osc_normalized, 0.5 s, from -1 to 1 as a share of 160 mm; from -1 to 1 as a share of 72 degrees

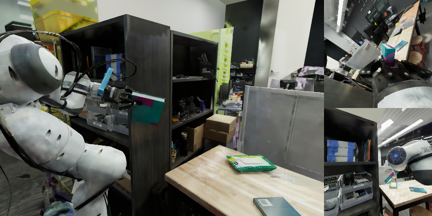R 330 -3 425, 39 -90 -21, -73 -16 -66, 25. Camera -369 -431 580, 89 40 -23, 41 -91 0

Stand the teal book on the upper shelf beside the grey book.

[-0.080, 0.638, 0.571, -0.087, 0.195, 0.225, 1.00]
